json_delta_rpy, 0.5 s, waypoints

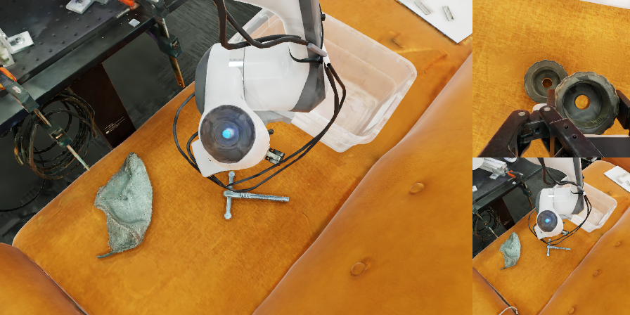R 428 150 80, -17 41 -90, 96 26 -6, 59. Camera 626 -137 729, -29 33 -90, 75 66 0

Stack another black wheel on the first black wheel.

{"arm": {"position": {"x": 1.2, "y": -12.8, "z": -1.5}, "rotation": {"roll": -1.1, "pitch": -0.7, "yaw": -0.5}, "grip": 0.48}}
